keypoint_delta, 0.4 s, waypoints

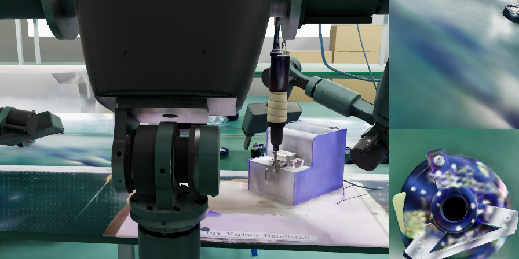R 196 319 1285, -17 84 52, 95 -1 33, 86. L -416 277 1219, 7 35 93, 96 -27 3, 86. Camera 366, 0 21 98, 100 0 0

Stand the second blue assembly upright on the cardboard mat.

R497522505499501499499501500 L500500500500500500500501500
